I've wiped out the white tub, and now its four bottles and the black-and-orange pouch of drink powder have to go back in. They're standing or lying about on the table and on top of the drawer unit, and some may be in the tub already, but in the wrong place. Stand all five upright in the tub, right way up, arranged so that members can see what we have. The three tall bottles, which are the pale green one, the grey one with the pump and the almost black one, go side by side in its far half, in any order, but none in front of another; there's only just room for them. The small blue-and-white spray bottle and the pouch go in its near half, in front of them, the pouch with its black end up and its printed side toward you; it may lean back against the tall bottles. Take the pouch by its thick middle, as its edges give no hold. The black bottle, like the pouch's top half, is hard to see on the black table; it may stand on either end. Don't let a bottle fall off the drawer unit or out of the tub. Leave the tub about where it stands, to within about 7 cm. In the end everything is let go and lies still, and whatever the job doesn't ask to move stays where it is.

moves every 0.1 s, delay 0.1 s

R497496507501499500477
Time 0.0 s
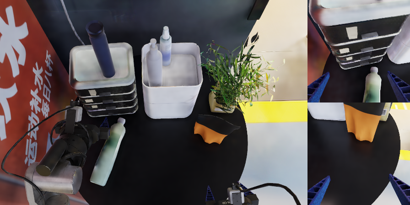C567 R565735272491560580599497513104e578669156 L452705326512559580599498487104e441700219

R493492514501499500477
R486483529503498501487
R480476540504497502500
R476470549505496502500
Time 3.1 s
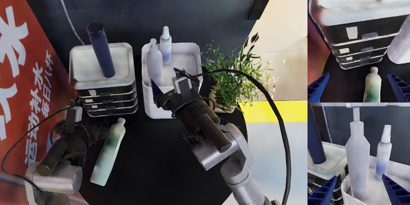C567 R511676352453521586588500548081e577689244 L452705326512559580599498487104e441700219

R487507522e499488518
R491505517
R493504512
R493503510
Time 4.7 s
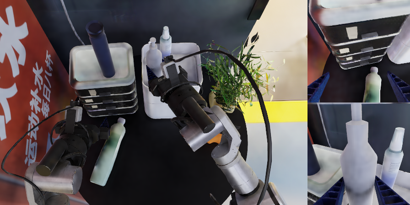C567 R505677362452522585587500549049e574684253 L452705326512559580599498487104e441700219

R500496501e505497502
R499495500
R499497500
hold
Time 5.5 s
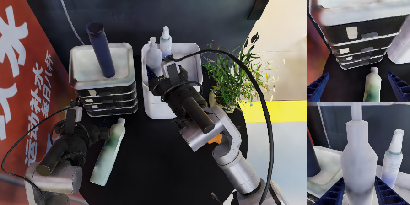C567 R505676362452521585587501549049e575683254 L452705326512559580599498487104e441700219

R515500503500503499490
R528500505500506500490
R538500507500507500490
R544501508500508500490
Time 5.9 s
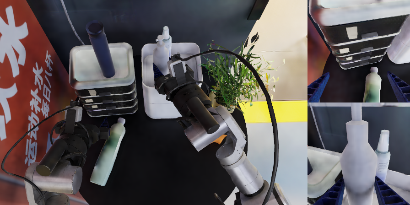C567 R513676364457521588590500544049e578683253 L452705326512559580599498487104e441700219

R545500508500509500490
R542501515500510500490
R539501522500510500490
R526501529499509500490
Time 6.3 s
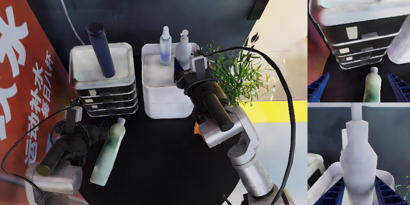C567 R530676369469520593595499532049e581683251 L452705326512559580599498487104e441700219

R516500533500508500490
R507500529500506501490
R505501523499505501490
R502502516500504501490
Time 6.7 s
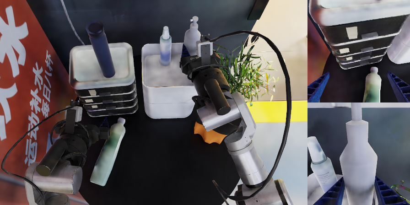C567 R537677381479521596598499521049e577680257 L452705326512559580599498487104e441700219

R502503511
R501507505e502496503
R501507502e505497502
R500505500
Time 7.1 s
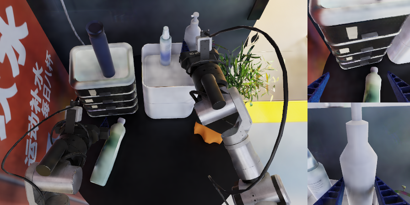C567 R537678385482520596598500519049e575678259 L452705326512559580599498487104e441700219

R500502500
hold
hold
R501501500499501499514
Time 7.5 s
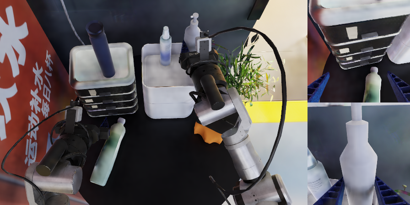C567 R537679385482520596598500519049e575678259 L452705326512559580599498487104e441700219

R501501500499501499508
R499501500500500500506
R499503499
R500503499
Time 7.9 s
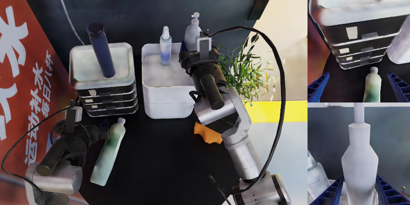C567 R537678385482520596598499518057e575678260 L452705326512559580599498487104e441700219

hold
hold
R500499495
R501498490
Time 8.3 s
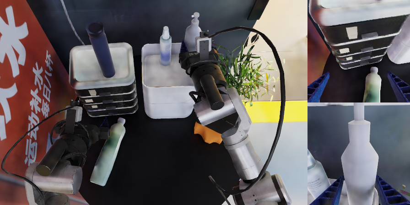C567 R537679385482520596598499518057e576678259 L452705326512559580599498487104e441700219

R504495482
R507493475
R497497471500502500500
R486502470500504500500
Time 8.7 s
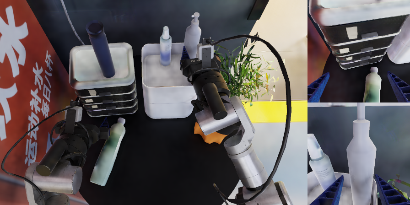C567 R538677377483521596598499518057e577682255 L452705326512559580599498487104e441700219

R467509480500504501508
R458513492500505500508e468506501
R460512496500505500500e475498507
R467506496500503499500
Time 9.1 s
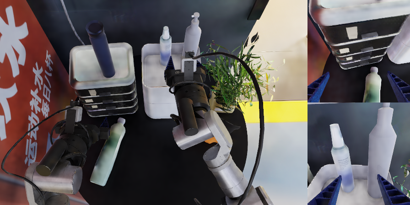C567 R526680370490520597600500510064e567686251 L452705326512559580599498487104e441700219

R477503497
R485502499500501500500
R495501500e504494508
R497501500e508494508
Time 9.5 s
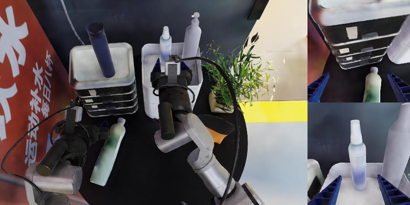C567 R517682368493521598600501507064e561686253 L452705326512559580599498487104e441700219

R502499501
hold
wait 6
R500502508
R499504515
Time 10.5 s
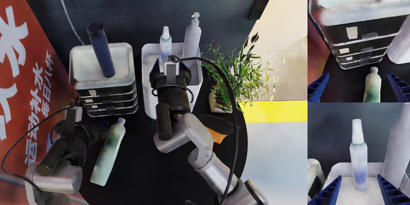C567 R517682369493520598600500507064e563684255 L452705326512559580599498487104e441700219

R499505524
R497506530e501478523
R498506527e503477523
R500504522
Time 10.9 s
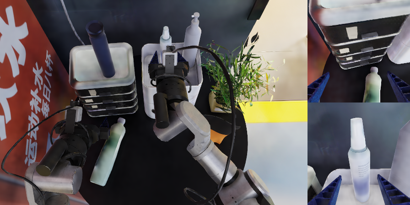C567 R516684379493520598600501507064e562679261 L452705326512559580599498487104e441700219

R498504516
R498504513
R498502507500500500460e501491508
R498500502500500500460e503493505
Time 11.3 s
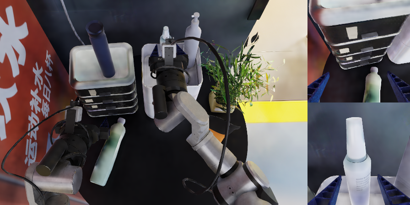C567 R516685385493520598600500507057e561674265 L452705326512559580599498487104e441700219

R500500500500500499460
R500501500500500500463
R500501500500500500463
R500501500500500500463
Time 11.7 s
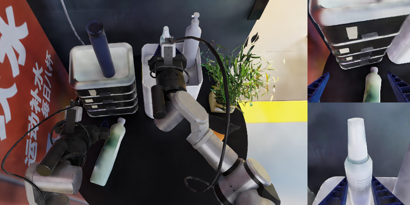C567 R516685385493520598600499507038e562672266 L452705326512559580599498487104e441700219

R500496500
R500491500
R500492500
R499494501
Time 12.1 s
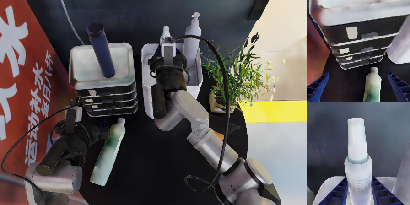C567 R516685385494521598600499507038e562672266 L452705326512559580599498487104e441700219

R500497501e503496503
R500497501e503496503
R500497500
R499498500
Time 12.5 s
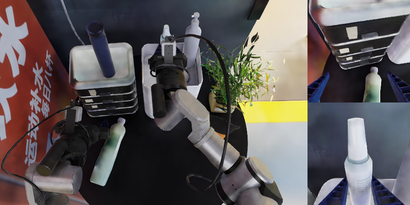C567 R516684386494521598600499507038e563671267 L452705326512559580599498487104e441700219

hold
hold
hold
R500499493500499500490
R502499486500497500490
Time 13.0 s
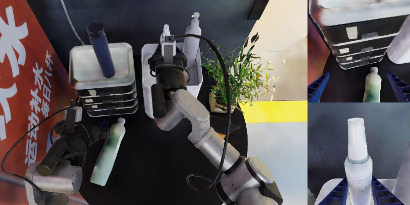C567 R516683385493520598600499507038e564672266 L452705326512559580599498487104e441700219

R508500474499495500490
R513500465499494500490
R520499462500494501490
R526500464500494501490
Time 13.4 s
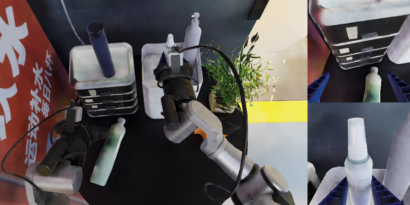C567 R520683374486521597599500514038e575676261 L452705326512559580599498487104e441700219

R532500471500496500490
R533499476501497500490
R527499482501497500490
R522500487
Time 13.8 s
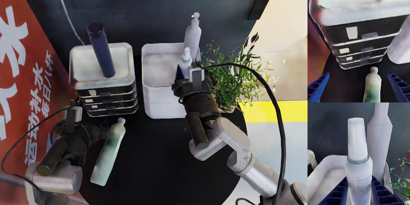C567 R532683363480521596598500520038e592678252 L452705326512559580599498487104e441700219

R515501491500499500490
R511503494
R506505497
R503506499
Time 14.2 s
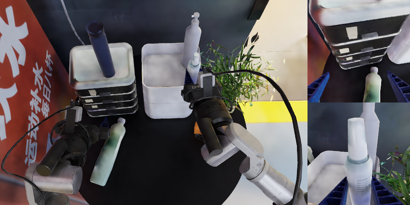C567 R538684359479521595598500522038e598677247 L452705326512559580599498487104e441700219

R502504500
R501503500
hold
hold
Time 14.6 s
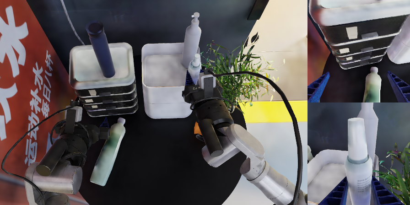C567 R538685359479521595598500522038e598677246 L452705326512559580599498487104e441700219

R500501500500499500518 L502505495498500502487
R500500500500499500518 L504511490497501504487
R501501500500500500515 L509522480494503508492e483498489
L511531472491503512500e478497488
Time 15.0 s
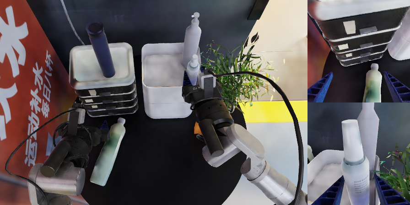C567 R538685359478521595597500522053e599677246 L453707324510561579599501486092e441700218

R502500494 L514539465488504516500
R502498490 L518543460487505517500
R505494481 L518541461488505516500e493499494
R506492474 L516539464488505514500e491498499
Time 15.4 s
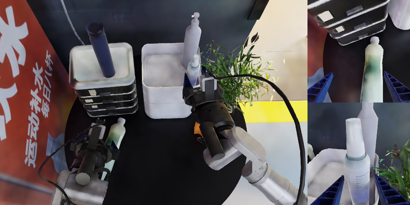C567 R539685356478521595598501522055e600677244 L458724309497575566596522480091e437699213

R513494464 L512532472490504513500
R518496458500501500500 L511526477492503510500
R529506456500504500540 L509518484495502506500
R536512456500505500540e516503443 L505512489496501504500e497499504
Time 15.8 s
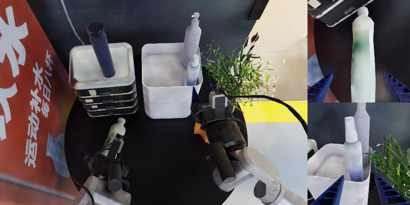C567 R545683342480521596598500520062e608677232 L462736298487581557590534472091e436699212

R535516460499505500534 L502506494498501502500e494499506
R531512465500504500515
R522509475500503500505
R515507483
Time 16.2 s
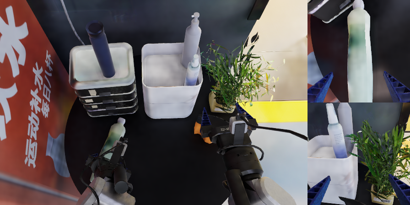C567 R559688327487521597599500514103e613677212 L463738296485582555589536470091e435699213

R506502492
R502500498
R500498500
hold
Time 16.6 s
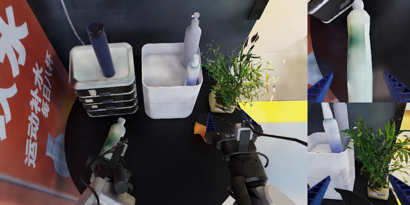C567 R562690324488521597599500513103e614676207 L463738296485582555589535470091e436699214

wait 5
L500504504497499501500
L500509508495498502500
L498517516491496504500
L497523520487494505500
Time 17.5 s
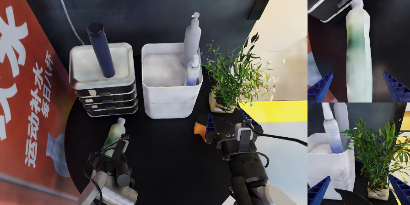C567 R562690324487521597599500513103e614675207 L464741298483585550588535470091e438699219

L496525522486494505500e515493548
L495527520486494505500e510489547
L491523516490495505500
L493519509493497503500
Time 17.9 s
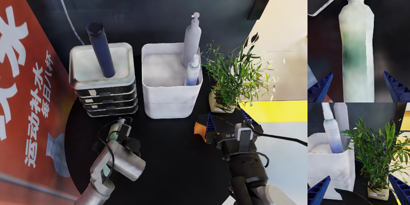C567 R562690324487521597599500513103e614675207 L462751306474591532589535470091e444697235

L495516504495498502500
L496513503496499502500e495493515
L498507501498499501460e493494511
L496501501500500501460
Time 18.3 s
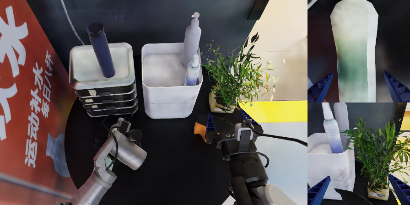C567 R562690324487521597599500513103e614675207 L461757308471593525589535470084e445694241

L500500500500500500460
L499500500500500500460
L499500500500500500460
L499500500500500500460
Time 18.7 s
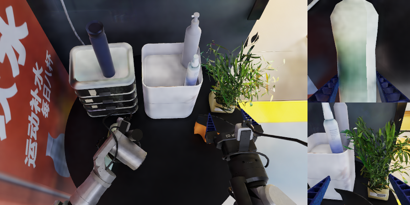C567 R562690324487521597599500513103e614675207 L460757309471592525588536470062e444694242

L500493499503501499490
L501486497506503498490
L503477496510504497490
L504470495513505496490e474502482
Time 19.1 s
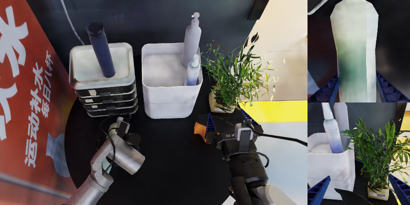C567 R562690324487521597599500513103e614675207 L460753308474591531588536470062e441695239

L503481497508503497490e481500490
L502494498
hold
hold
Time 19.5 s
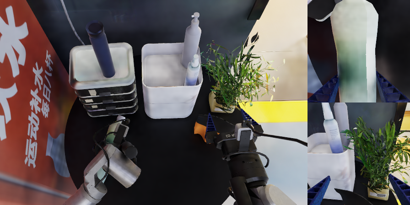C567 R562690324487521597599500513103e614675207 L461747307477589540588536470062e435695235

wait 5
L505494501503501498490
L509487503506502496490
L519473506511504492490
L525462507515504489490
L533453509519505487490
